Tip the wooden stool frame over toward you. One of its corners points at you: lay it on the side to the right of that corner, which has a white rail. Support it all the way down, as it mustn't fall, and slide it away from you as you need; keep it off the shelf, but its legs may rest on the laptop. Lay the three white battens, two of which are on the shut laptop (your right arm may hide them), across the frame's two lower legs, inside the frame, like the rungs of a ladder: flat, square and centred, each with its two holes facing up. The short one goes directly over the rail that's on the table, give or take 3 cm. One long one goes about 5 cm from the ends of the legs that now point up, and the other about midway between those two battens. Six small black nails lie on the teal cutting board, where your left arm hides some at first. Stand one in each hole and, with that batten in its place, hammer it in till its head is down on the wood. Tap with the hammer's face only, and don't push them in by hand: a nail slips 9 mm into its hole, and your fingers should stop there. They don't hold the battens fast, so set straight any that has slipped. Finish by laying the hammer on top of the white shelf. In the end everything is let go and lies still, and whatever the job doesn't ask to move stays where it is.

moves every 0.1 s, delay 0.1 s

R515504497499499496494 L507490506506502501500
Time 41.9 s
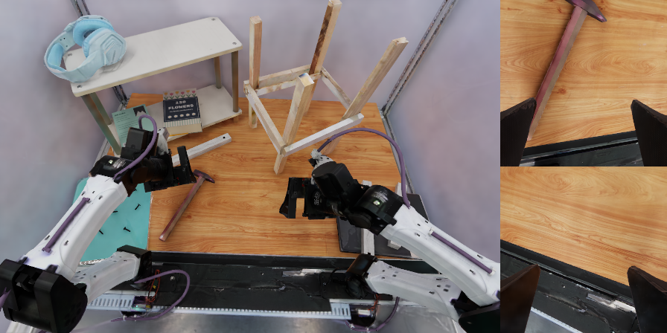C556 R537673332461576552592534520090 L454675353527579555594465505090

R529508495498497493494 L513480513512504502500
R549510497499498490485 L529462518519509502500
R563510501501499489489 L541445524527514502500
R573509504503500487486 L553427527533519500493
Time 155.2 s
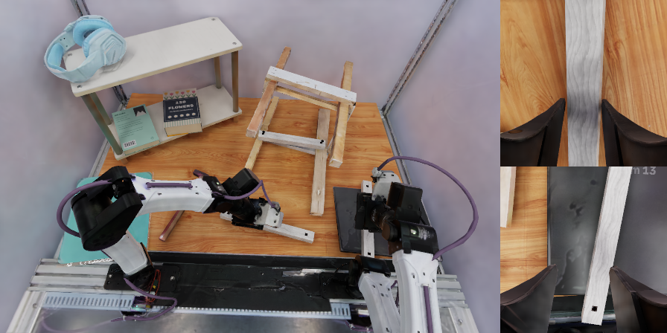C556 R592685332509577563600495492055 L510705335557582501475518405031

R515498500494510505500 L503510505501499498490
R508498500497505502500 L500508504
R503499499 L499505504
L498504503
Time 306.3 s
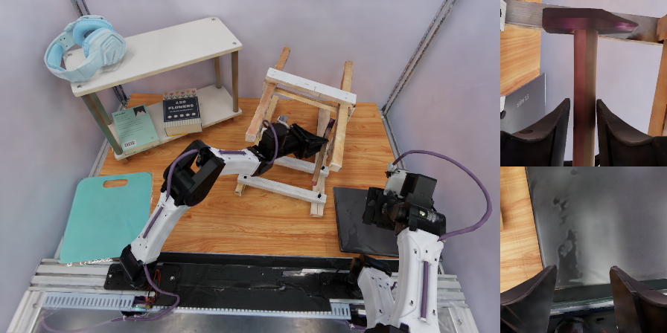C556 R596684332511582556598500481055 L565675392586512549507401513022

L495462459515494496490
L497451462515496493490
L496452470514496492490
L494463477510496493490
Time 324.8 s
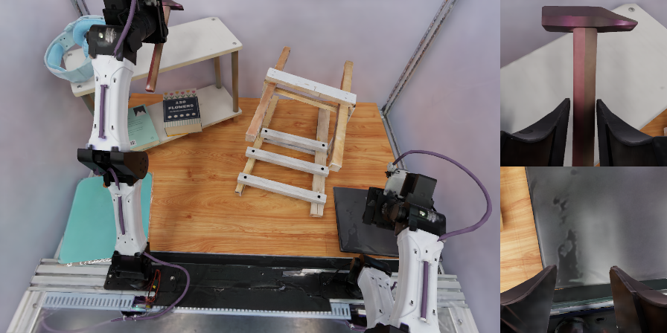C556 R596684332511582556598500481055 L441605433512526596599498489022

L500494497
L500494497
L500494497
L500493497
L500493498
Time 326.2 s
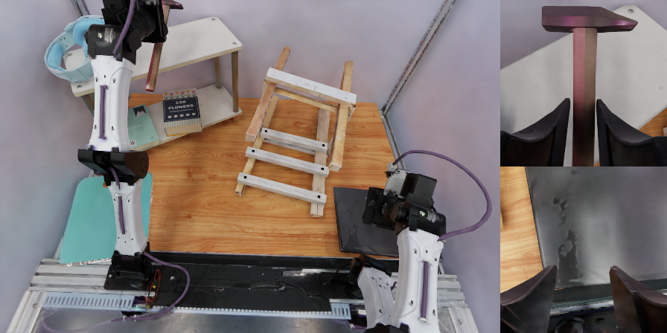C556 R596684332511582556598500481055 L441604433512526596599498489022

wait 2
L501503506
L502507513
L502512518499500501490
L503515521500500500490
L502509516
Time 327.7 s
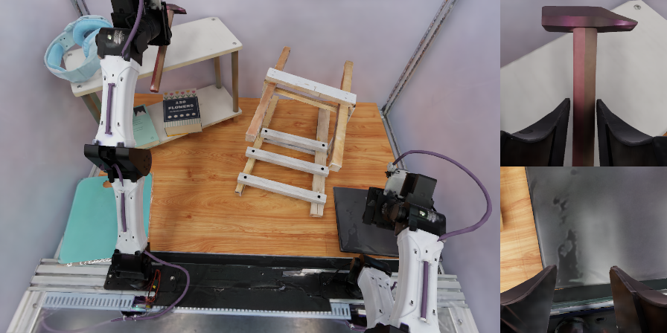C556 R596684332511582556598500481055 L441610439511527596599498489022

L500497499
L500499498
L500499498
L500500498
L500499498
L500499498
L500500498
hold
L500499498
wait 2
L499508498498500500490
L499516498497500500490
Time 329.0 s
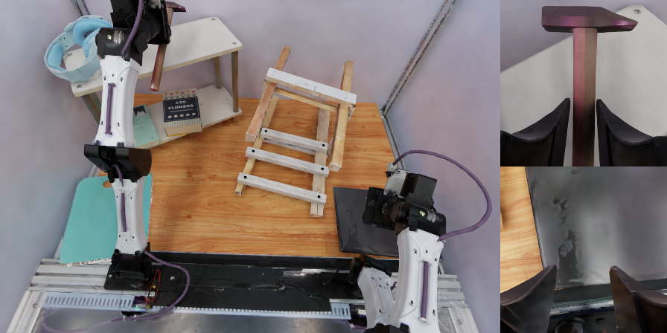C556 R596684332511582556598500481055 L441609439511526596599498489022

L499518499496500500490
L501527503495500500490
L501539506490500501490
L501536505491500501490
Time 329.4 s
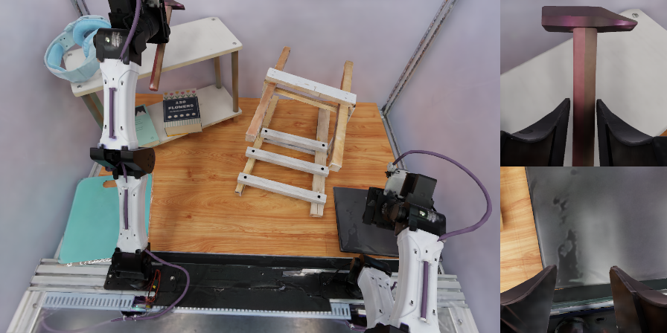C556 R596684332511582556598500481055 L441608438511525596599498489022

L500524505493500501490
L500515504496500500490
L500513504
L501513504
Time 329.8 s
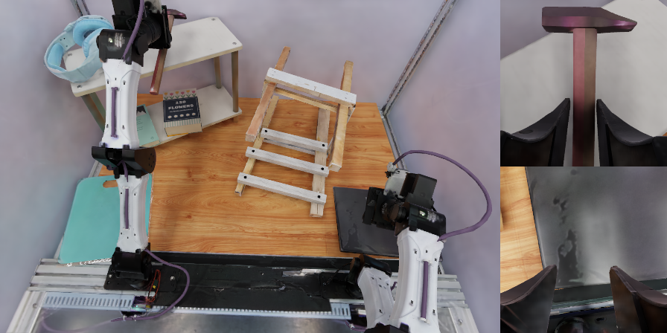C556 R596684332511582556598500481055 L441613438511530595599498489022

L501512504
L501512504
L500512504
L500512504
L500511503
L501505501
L501497498
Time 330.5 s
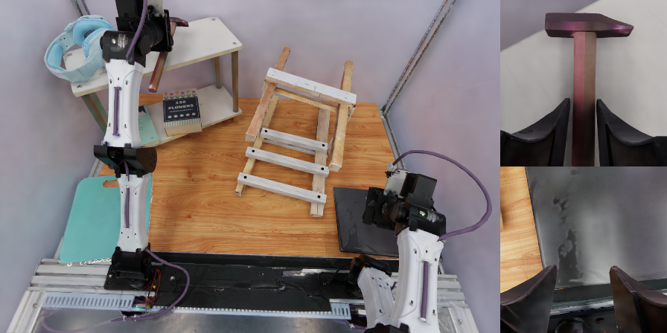C556 R596684332511582556598500481055 L441618440511534593599498489022

L500488496503500500490
L499485496504500500490
L499485496504500500490
L500486496504500500490
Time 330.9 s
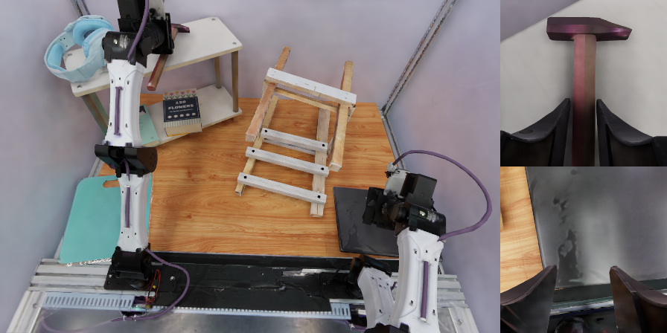C556 R596684332511582556598500481055 L441619440511536593599498489022

L500490497502500500490
L500494497500500500490
L499495497500500500520
L500496498500500500520
L500499499500500500519
L500512500495500500500
L500525501491500501500
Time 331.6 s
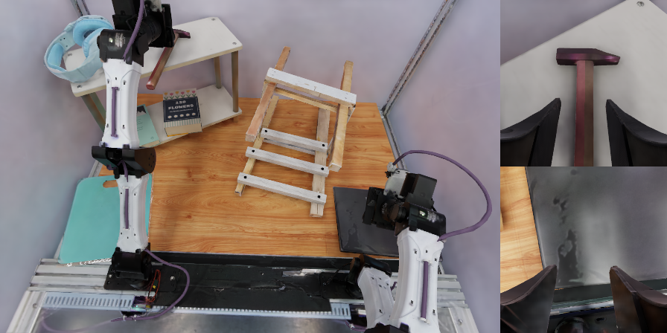C556 R596684332511582556598500481055 L441611439511527596599498489040

L500531502489500501500
L501532502488500501500
L500519495491500501500
L499502488496500500500
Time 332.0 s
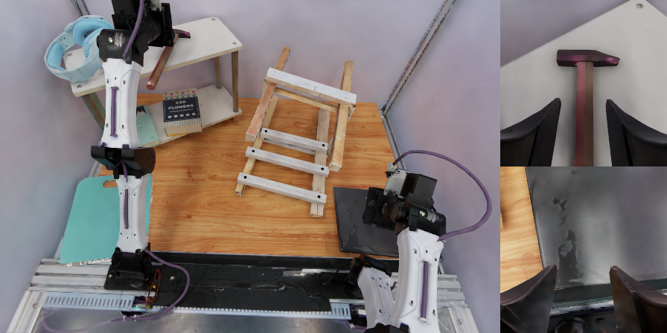C556 R596684332511582556598500481055 L441613439511529595599498489040

L498474477503500500500
L497457468508500500500
L497456463507500500500
L497457459506500500500
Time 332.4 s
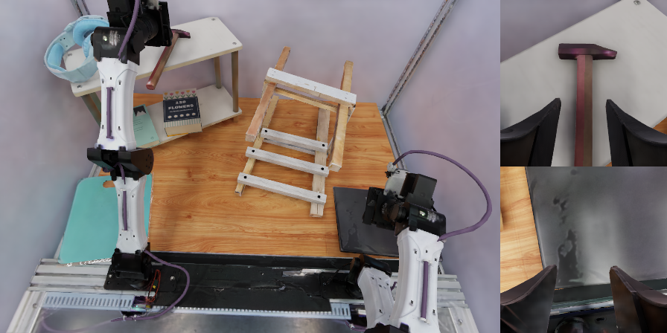C556 R596684332511582556598500481055 L441606434511527596599498489040

L497464458504500500500
L497470460503500500500
L498487475
L499502489
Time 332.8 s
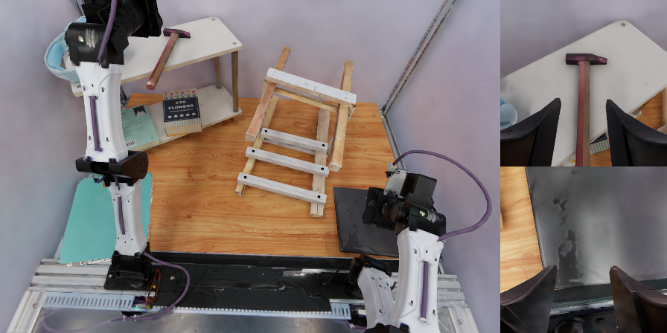C556 R596684332511582556598500481055 L440591421511518598599499489040

L500510499496500500500
L500511501496500500500
L500509502
L501507502
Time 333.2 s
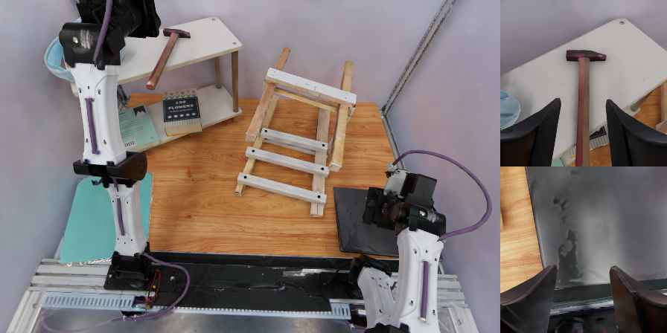C556 R596684332511582556598500481055 L440591419511519598599499489040

L501506503
L501505503
L500505503
L500505503
L500504503
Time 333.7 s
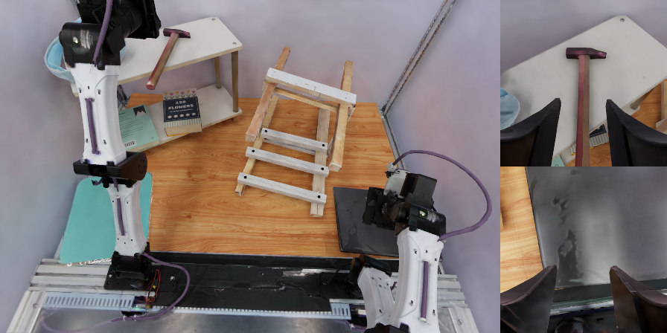C556 R596684332511582556598500481055 L440591418511520597599499489040

L500503503
L500503503
L500503503
L500502503
hold
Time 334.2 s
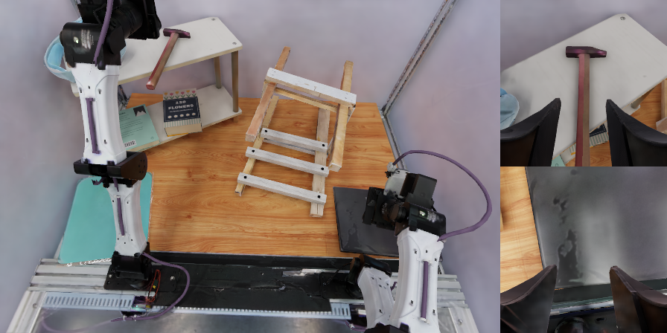C556 R596684332511582556598500481055 L440592419511521597599499489040

hold
L500498500
hold
L499498500
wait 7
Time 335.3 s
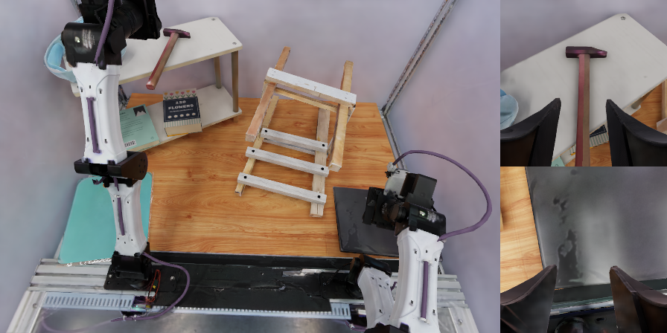C556 R596684332511582556598500481055 L440592419511521597599499489040

hold
hold
L501499498
L501498498
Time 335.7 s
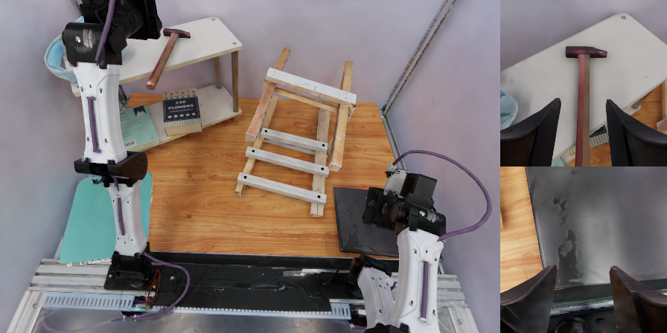C556 R596684332511582556598500481055 L440593420511521597599499489040

L500498498
L499498498
L499496497
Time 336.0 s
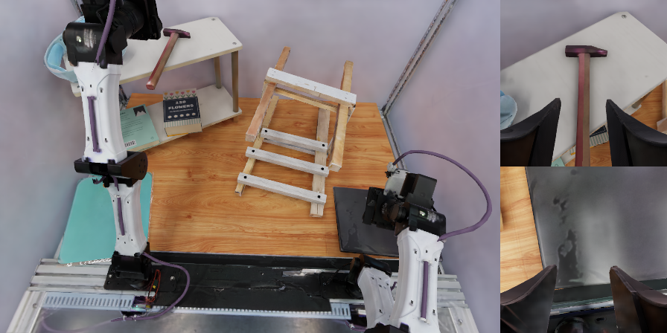C556 R596684332511582556598500481055 L440593420511522597599499489040

done
